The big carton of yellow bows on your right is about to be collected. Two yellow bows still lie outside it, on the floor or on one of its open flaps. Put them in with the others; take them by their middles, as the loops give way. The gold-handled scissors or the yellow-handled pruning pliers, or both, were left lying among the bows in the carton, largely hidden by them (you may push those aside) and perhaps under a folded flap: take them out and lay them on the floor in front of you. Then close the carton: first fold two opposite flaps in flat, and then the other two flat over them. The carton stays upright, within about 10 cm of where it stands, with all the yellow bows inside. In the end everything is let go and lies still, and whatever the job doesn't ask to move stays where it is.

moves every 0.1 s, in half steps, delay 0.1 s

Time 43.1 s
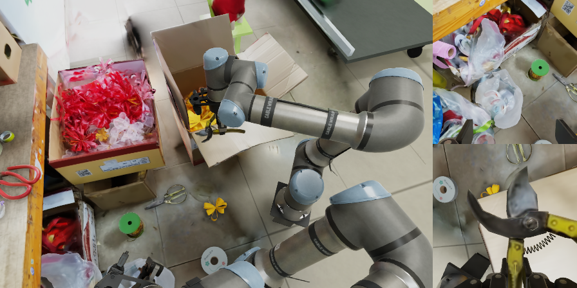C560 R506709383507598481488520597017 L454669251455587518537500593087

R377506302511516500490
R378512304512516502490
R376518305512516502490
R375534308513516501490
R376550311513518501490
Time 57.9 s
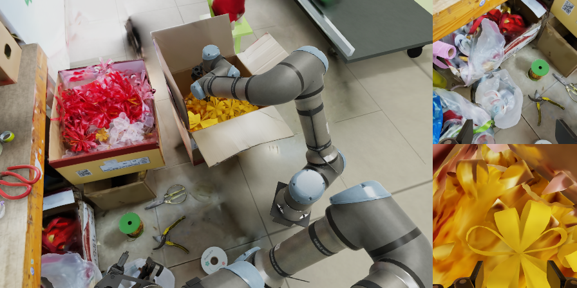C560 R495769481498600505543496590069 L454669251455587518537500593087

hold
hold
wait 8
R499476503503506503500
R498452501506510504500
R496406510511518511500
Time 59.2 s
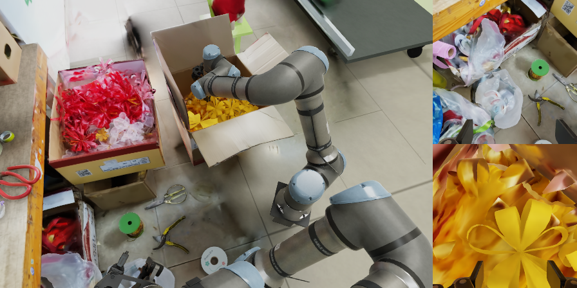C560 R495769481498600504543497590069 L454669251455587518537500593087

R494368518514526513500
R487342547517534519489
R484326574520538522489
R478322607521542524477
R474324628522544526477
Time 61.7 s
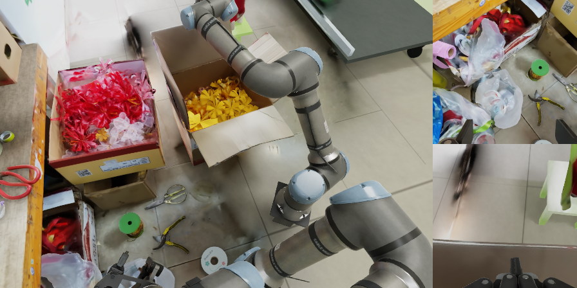C560 R482689541478585548591500541000 L454669251455587518537500593087

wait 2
R496508517
R493514535
R487522557
R484528574
R483536572499500498500
R483544568
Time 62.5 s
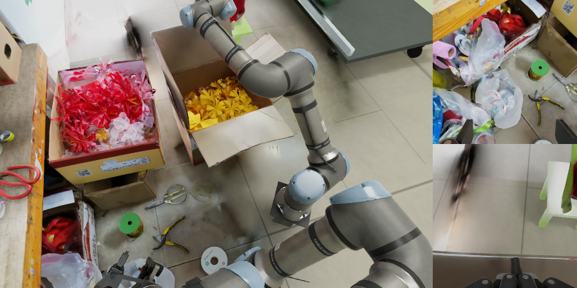C560 R481691547478585548591500541000 L454669251455587518537500593087

R486550554
R489552541497500499500
R491554530
R491554525
R492552521497500499500
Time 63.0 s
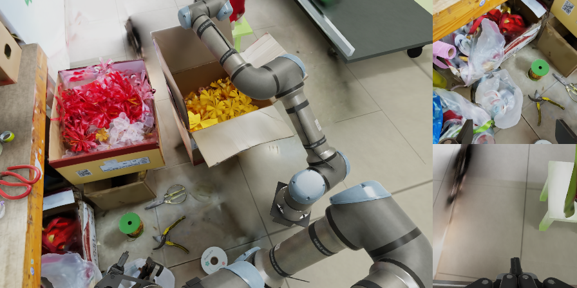C560 R479699555479586547591500540000 L454669251455587518537500593087

R491550519
R494536516
R496524510
R496512506
R497506503
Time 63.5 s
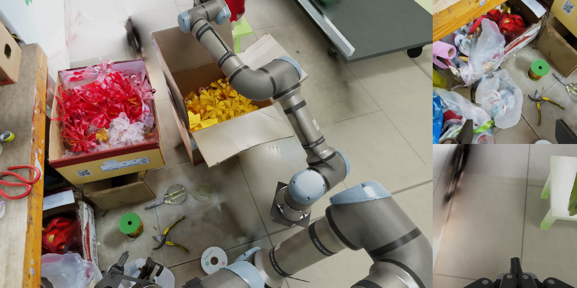C560 R478706557480586546592500540000 L454669251455587518537500593087

hold
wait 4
R506488489497498497500
R511478476494498496500
R520466459491498495500
R524454449490498496500
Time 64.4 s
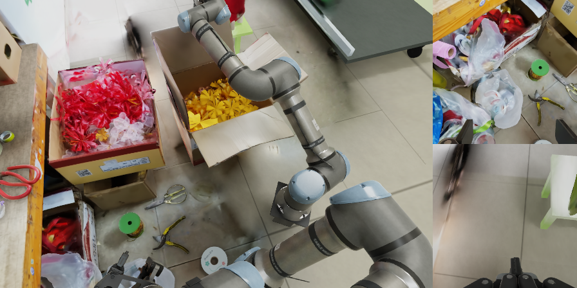C560 R478706557480587546591500541000 L454669251455587518537500593087

R530446433487498495500
R536444422484500494500
R543444406484500494500
R546444394484500494500
R548450378487500495500
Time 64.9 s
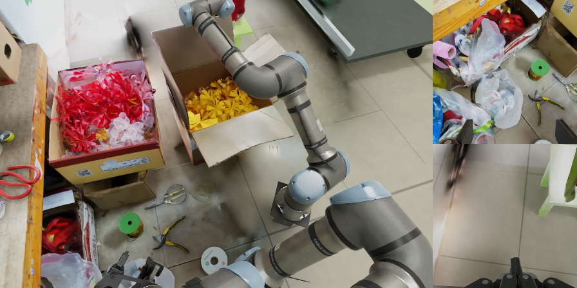C560 R483698547482590540591500542000 L454669251455587518537500593087

R546456363491500495500
R543476349495500498500
R539492342500502500500
R537512337503502503500
R534528334506504504500
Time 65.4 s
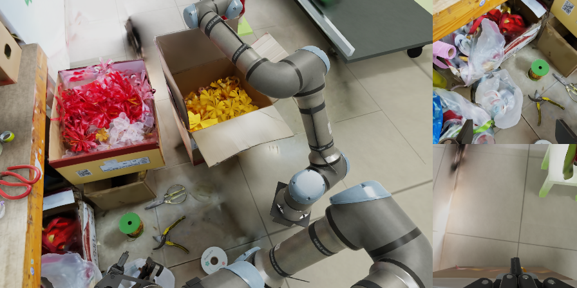C560 R489693527484592536591500542000 L454669251455587518537500593087

R534540334506506504500
R532546334505510502500
R531558337503512501500
R528566340503516501500
R522580347503516501500
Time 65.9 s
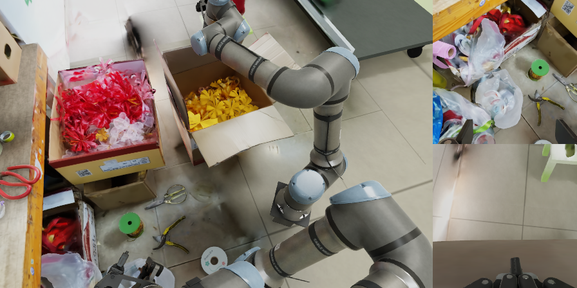C560 R493699502484591539592500539000 L454669251455587518537500593087

R519592355503518501500
R513606366503518501500
R509618377503518501500
R507624393501516502500
R503628405501516502500
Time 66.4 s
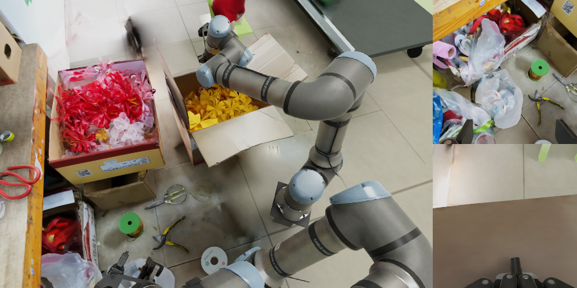C560 R495713481487590541595500531000 L454669251455587518537500593087

R505616426500512500500
R507602440500508500500
R510586457
R512574467
R510554476
